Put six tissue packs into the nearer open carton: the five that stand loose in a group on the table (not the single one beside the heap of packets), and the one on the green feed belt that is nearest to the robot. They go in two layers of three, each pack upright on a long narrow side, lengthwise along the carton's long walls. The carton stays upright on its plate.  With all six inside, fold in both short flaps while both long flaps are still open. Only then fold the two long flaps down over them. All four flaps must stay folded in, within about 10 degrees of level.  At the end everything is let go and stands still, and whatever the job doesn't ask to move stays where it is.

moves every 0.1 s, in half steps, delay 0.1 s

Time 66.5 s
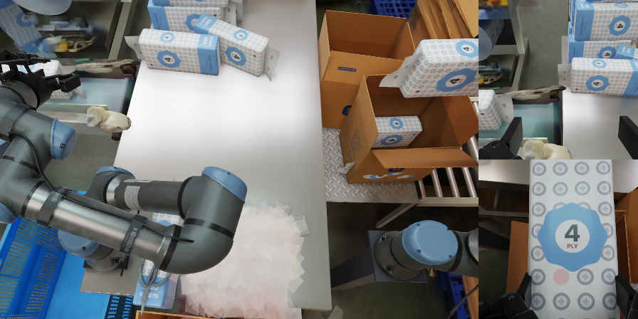C564 R662667411462593499496500600074 L380669400503552585600501496088

R516614560
R518646570
R520674571
R517696564
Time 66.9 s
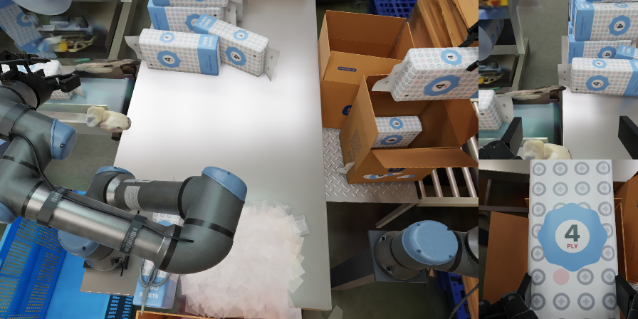C564 R664687422462593499496500600074 L380669400503552585600501496088

R516710550
R511716535
R509712516
R504702499
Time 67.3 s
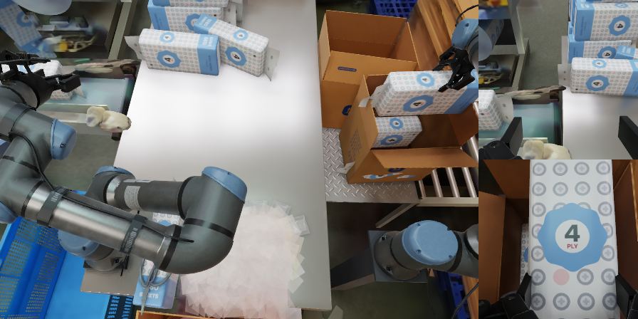C564 R667725431462593499496500600074 L380669400503552585600501496088

R501686485
R499662476
R498632472
R496596472
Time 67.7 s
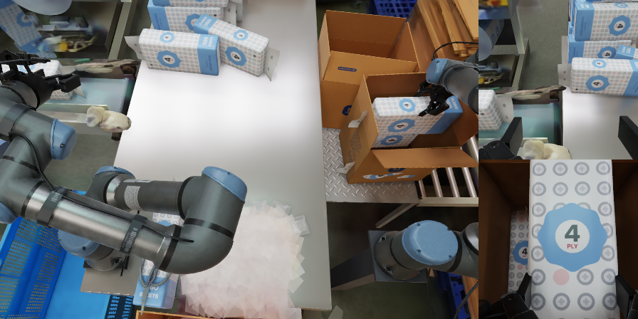C564 R667757429462593499496500600074 L380669400503552585600501496088

R498560482
R500526490
R502508498
R502504498
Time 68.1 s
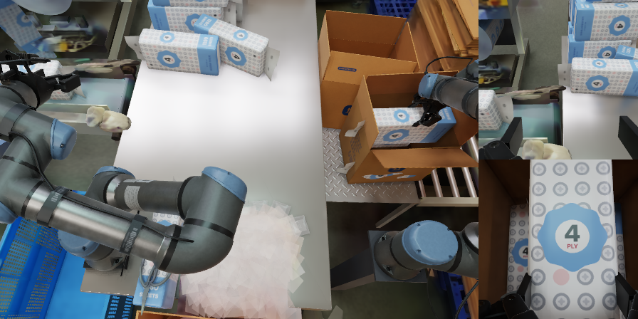C564 R666767426462593499496500600074 L380669400503552585600501496088

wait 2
R502514498
R502526498
R500534498
R500530500
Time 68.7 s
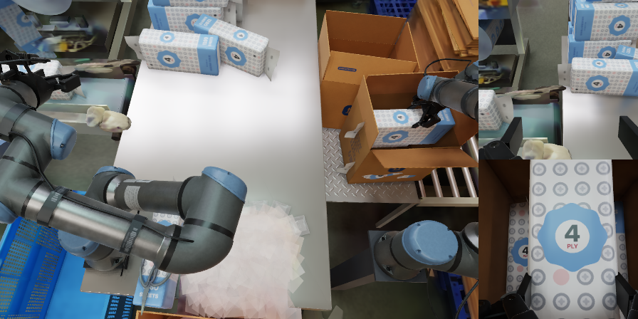C564 R666770425462593499496500600074 L380669400503552585600501496088

R500530500
R500530500
R500534498
R500530500
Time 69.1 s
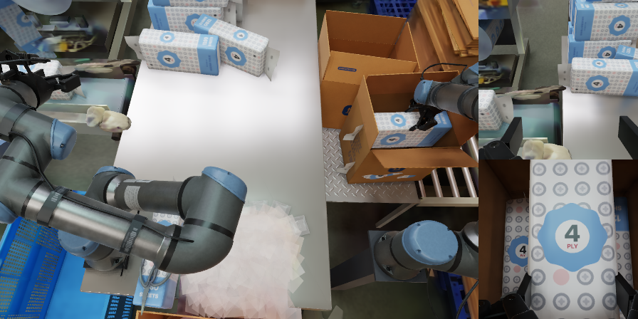C564 R666775426462593499496500600074 L380669400503552585600501496088

R500530500
R500530500
R502534498
R502530498
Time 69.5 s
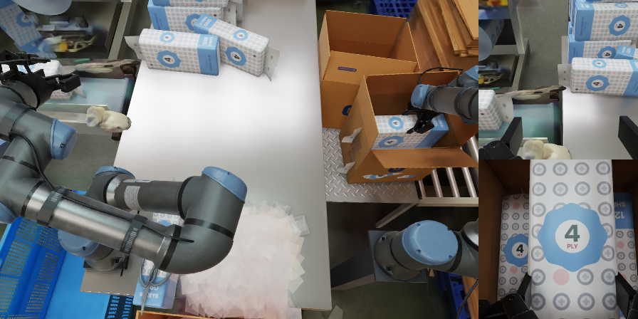C564 R666781426462593499496500600074 L380669400503552585600501496088

R502530498
R500530500
R500534500
R500530500
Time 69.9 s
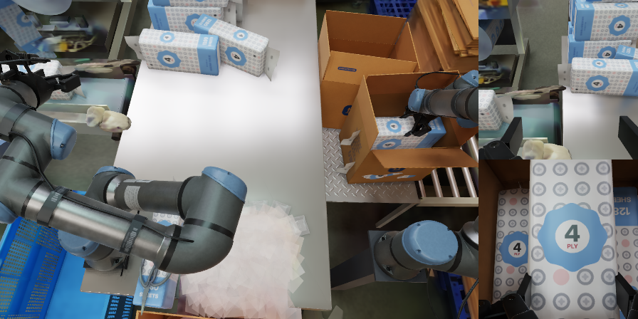C564 R666786426462593499496500600074 L380669400503552585600501496088

R500530498
R500532498
R500534498
R500530500
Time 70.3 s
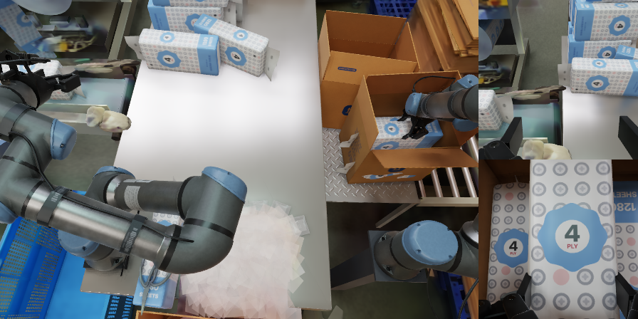C564 R666792426462593499496500600074 L380669400503552585600501496088

R500530500
R502532500
R502534500
R502528498
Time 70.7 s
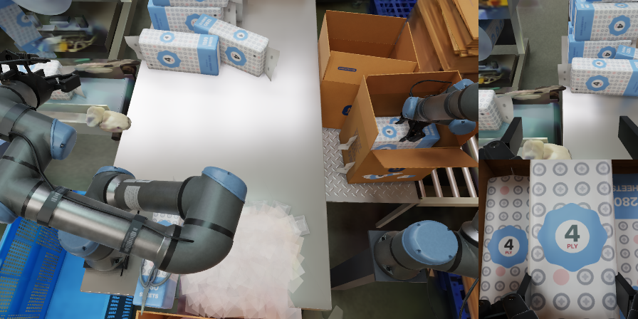C564 R667797426462593499496500600074 L380669400503552585600501496088

R500528500
R500530500
R500534500
R500528500
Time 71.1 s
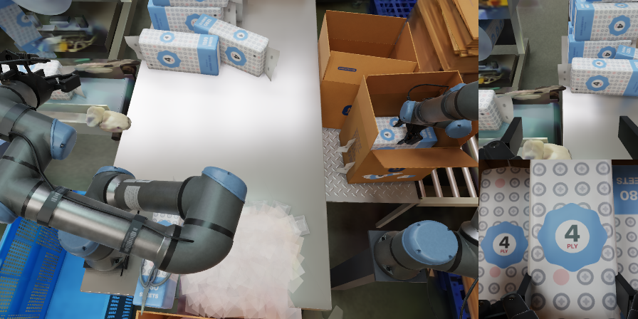C564 R667803425462593498496500600074 L380669400503552585600501496088

R500528500
R500528500
R500530500
R500526502
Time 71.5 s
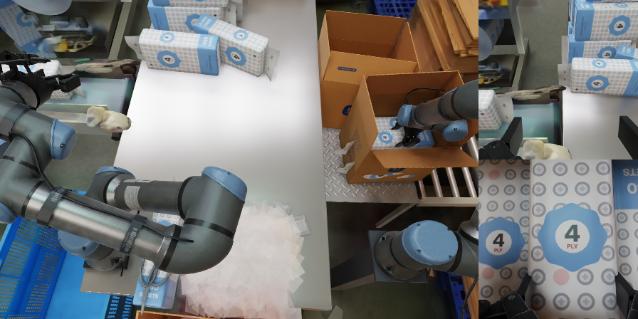C564 R667808425462593498496500600074 L380669400503552585600501496088

R500520502
R500516502
R500514502
R500516502
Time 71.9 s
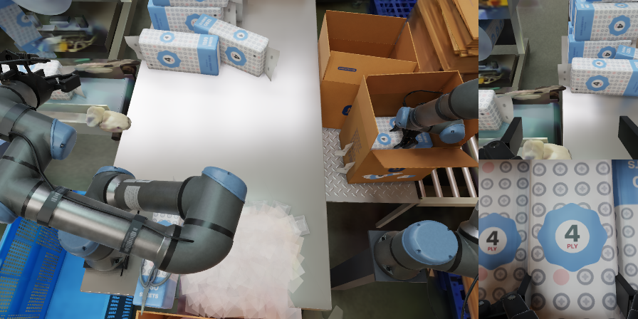C564 R667811425462593498496500600074 L380669400503552585600501496088

R500516500
R500512500
R500506500
hold
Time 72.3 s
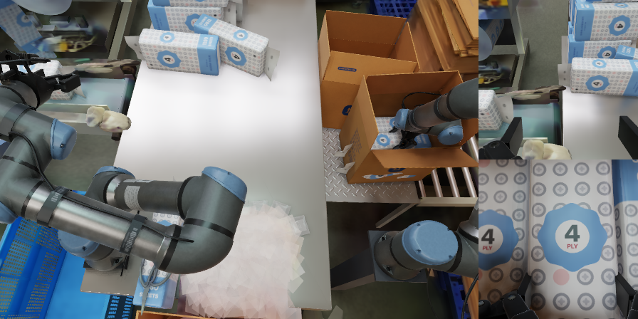C564 R667814425462593499496500600074 L380669400503552585600501496088

R500500502500500500515
R500500502500500500515
R500500500500500500515
R500502498500500500509
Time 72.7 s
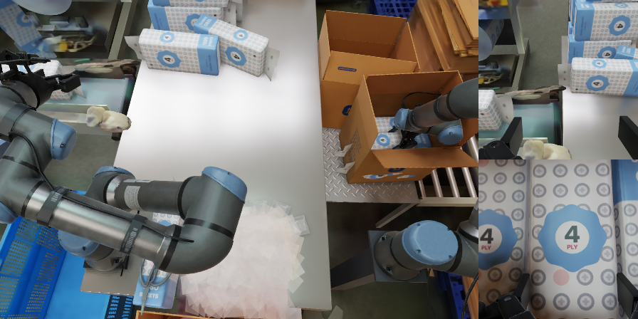C564 R667814426462593499496500600083 L380669400503552585600501496088

hold
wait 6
R500488500
R500476500
R500476500
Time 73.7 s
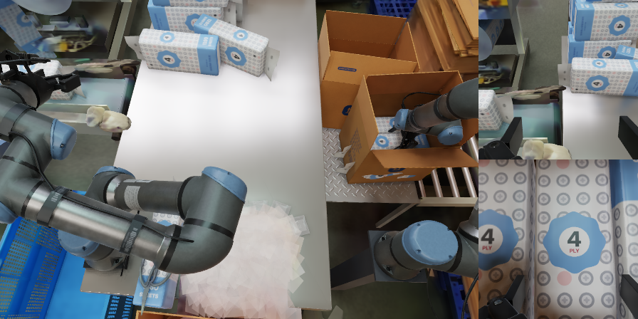C564 R667813425462593499496500600088 L380669400503552585600501496088

R500474502
R500472502
R500474502
R500486502
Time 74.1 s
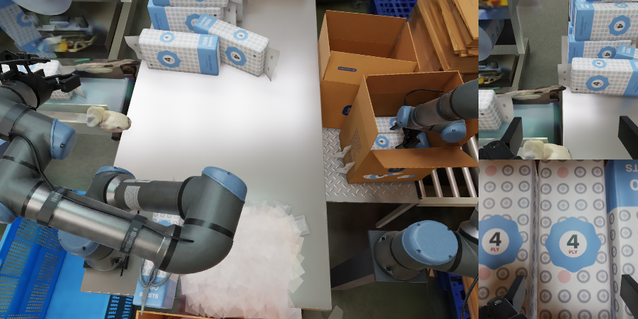C564 R667809425462593499496500600088 L380669400503552585600501496088

R500496502
R500496502
R500496502
R500496502
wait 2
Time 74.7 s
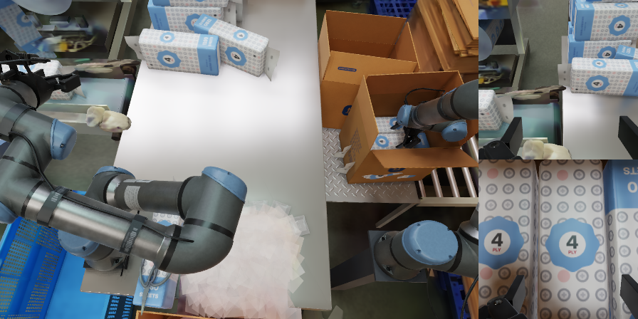C564 R667808425462593499496500600088 L380669400503552585600501496088

hold
R503488505
R506456517499500494500
R508406531498500488500
R508356541498500482500
R508312539500500478500
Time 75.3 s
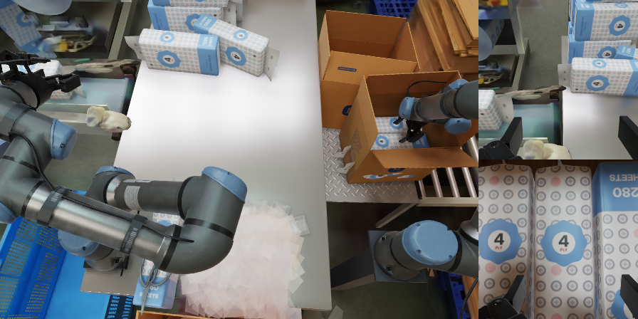C564 R668797429467594498496501600088 L380669400503552585600501496088

R504282530501500473500
R502258512501500473500
R500250490501500473500
R500254467503500475500
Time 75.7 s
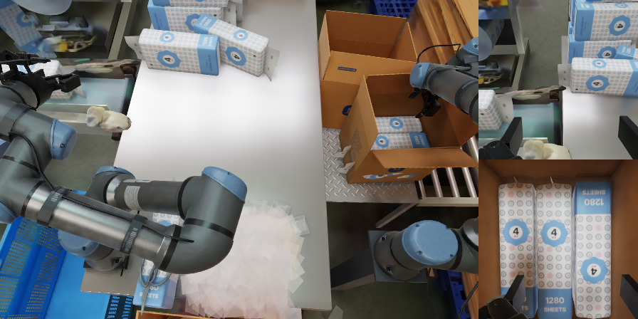C564 R668757433482598497497502600088 L380669400503552585600501496088

R496276450503500475500
R499308443504500479500
R500354447503502483500
R501410463502502489500
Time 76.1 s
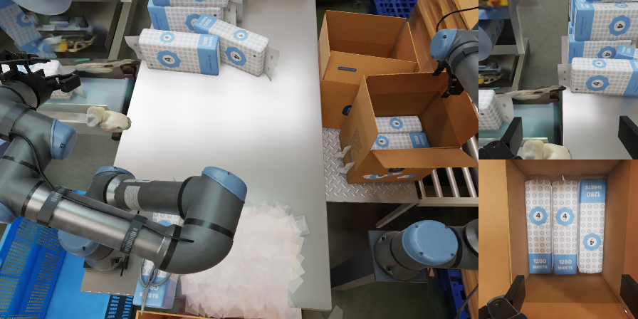C564 R668718424497600499497501600088 L380669400503552585600501496088

R498462482
R499492496
hold
hold
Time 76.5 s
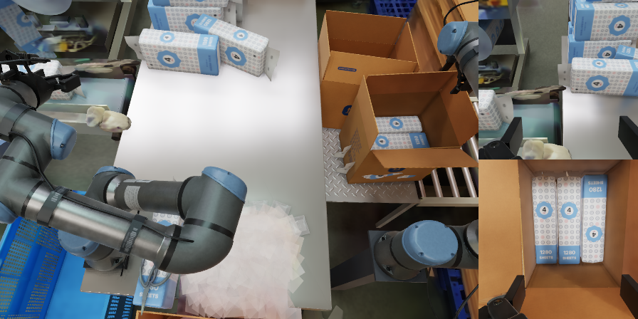C564 R668710421500600500498500600088 L380669400503552585600501496088

hold
R494498511
R476496542505504503500
R448492586509508504500
R416492629512514508500
R382492664514516509500
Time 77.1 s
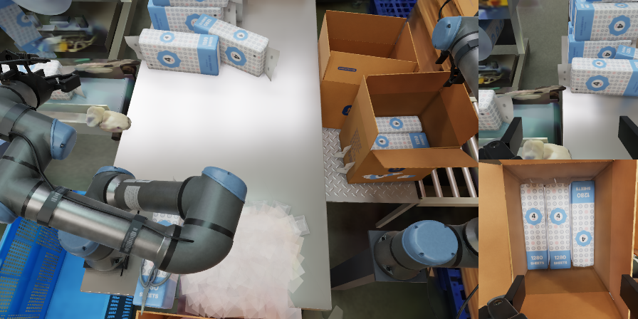C564 R662708430499600503501497600088 L380669400503552585600501496088

R346496688515520513500
R310502701516522517500
R275508702515524524500
R243518694515524525500
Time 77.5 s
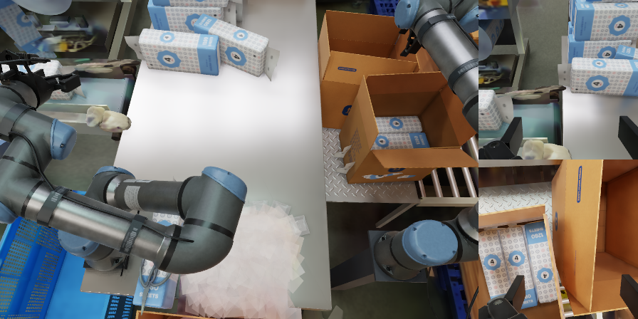C564 R633708465491599514515488598088 L380669400503552585600501496088

R328514618510514518500
R313524605506514519500
R278530604505516524500
R302526589504514520500
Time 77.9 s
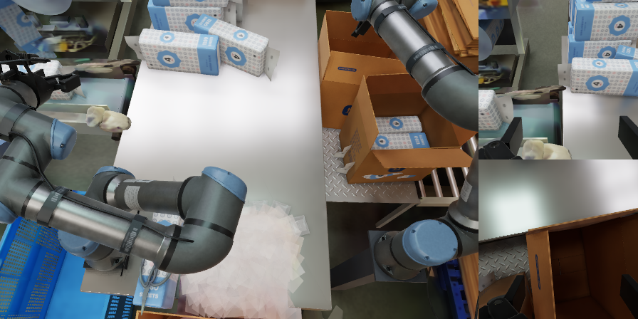C564 R596710490480595522527484595088 L380669400503552585600501496088

R305532566502512522500
R279538557501512524500
R302532548500510522500
R318538526498508519500
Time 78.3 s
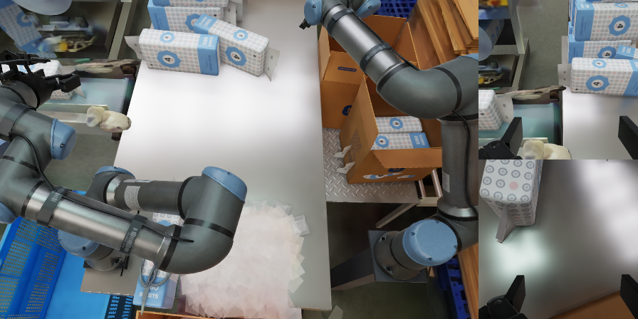C564 R555716504467591526538488592088 L380669400503552585600501496088

R311540515496510521500
R259550510495512527500
R305546494493508524500
R353536489495504517500
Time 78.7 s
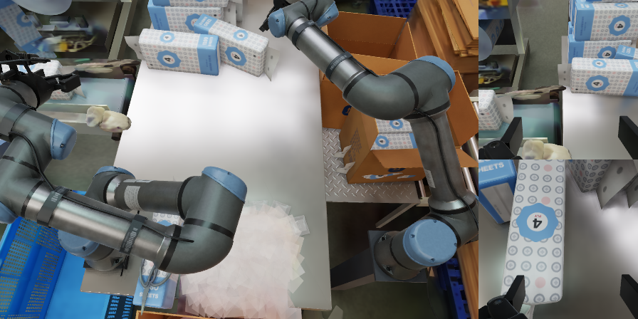C564 R520723506457586526545495589088 L380669400503552585600501496088

R411524491496502509500
R460512496
R492506500
R500506498
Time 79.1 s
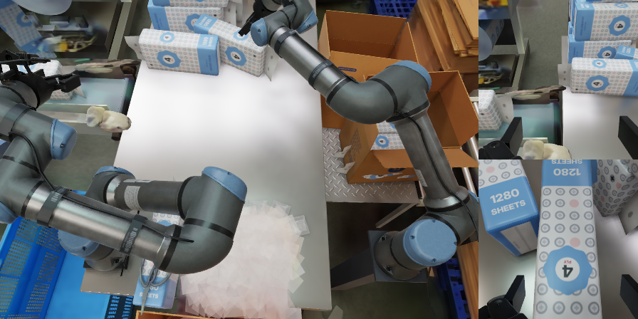C564 R504726505452584525546500589088 L380669400503552585600501496088

R500506498
R500504498
hold
hold
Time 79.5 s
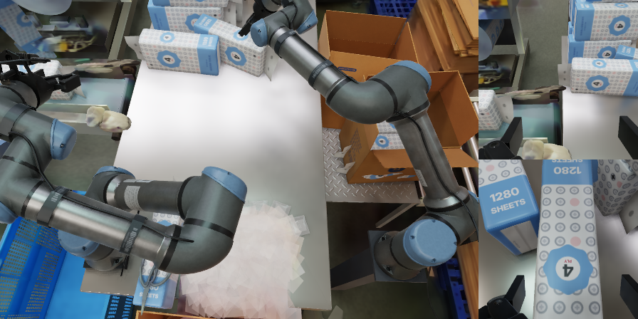C564 R504727505452584525546500589088 L380669400503552585600501496088

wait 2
R502512498
R504522497500502500500
R505530495
R505524495500504500500
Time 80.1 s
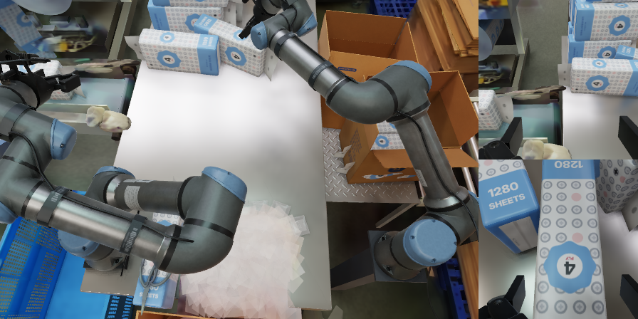C564 R504730504452584525547500588088 L380669400503552585600501496088

R505526497
R502526500
R502530502
R502532500
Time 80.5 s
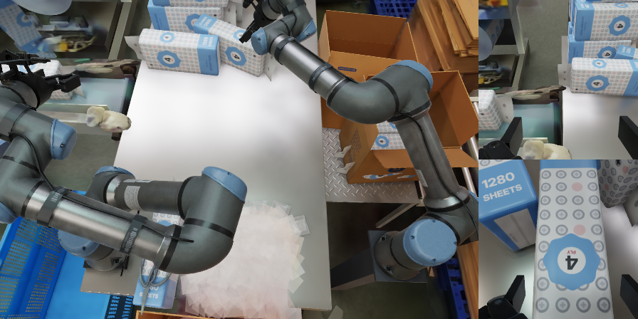C564 R505734504452584526548500588088 L380669400503552585600501496088

R502536500
R502536502
R500540502
R502536502
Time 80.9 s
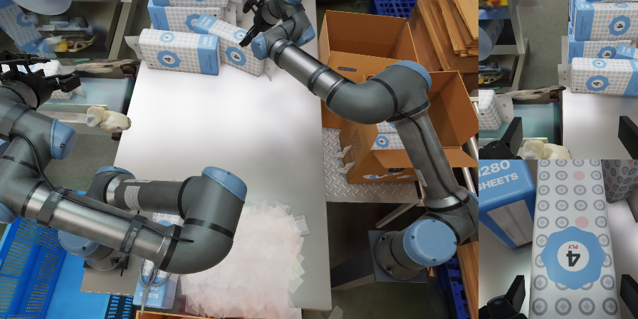C564 R505740504452584526548500588088 L380669400503552585600501496088

R502528500
R502520500
R502514502
R500508502
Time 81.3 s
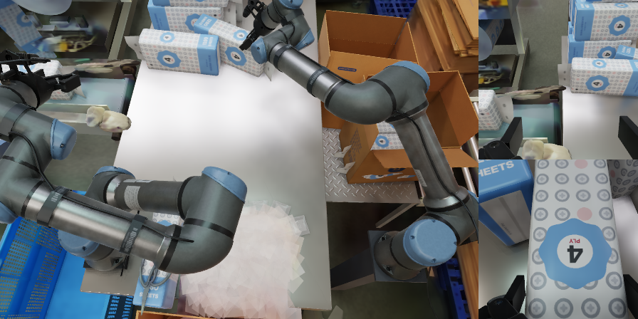C564 R505744504452584526548500588088 L380669400503552585600501496088

R500506502500500500460
R502504502500500500460
R502504502500500500460
R502506500500500500460
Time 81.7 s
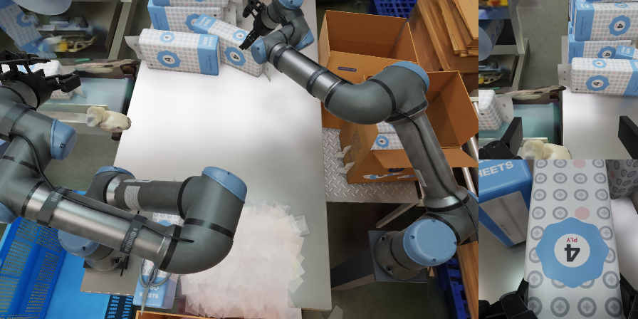C564 R505744504452584526548500588074 L380669400503552585600501496088

R504508499500500498460
R504508499500500498460
R504508499
R504508499
